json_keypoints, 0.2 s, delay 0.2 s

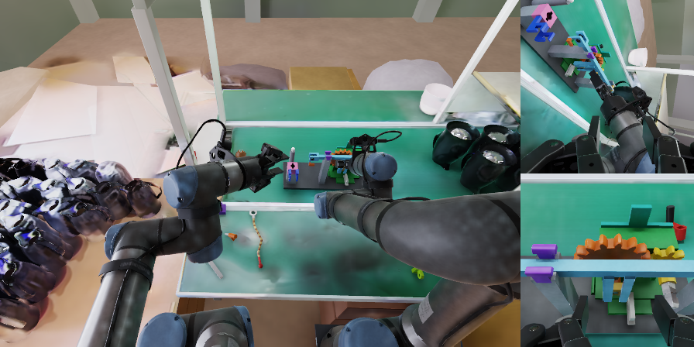R 602 -321 171, 70 -3 -72, -1 -100 3, 59. L 392 -40 395, 61 -67 -43, 30 -30 90, 40. Camera -85 -1 914, 65 2 -76, 3 -100 -1
{"right": {"points": [518.2, -317.8, 257.3, 602.3, -281.7, 170.3, 601.3, -360.5, 172.3]}, "left": {"points": [318.8, 40.7, 446.0, 400.8, -48.8, 422.2, 382.8, -30.5, 367.7]}}

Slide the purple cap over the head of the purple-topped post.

{"right": {"points": [518.3, -317.8, 257.4, 602.3, -281.6, 170.2, 601.3, -360.6, 172.4]}, "left": {"points": [347.1, 59.4, 406.0, 440.4, -13.3, 369.7, 406.6, -7.1, 320.3]}}
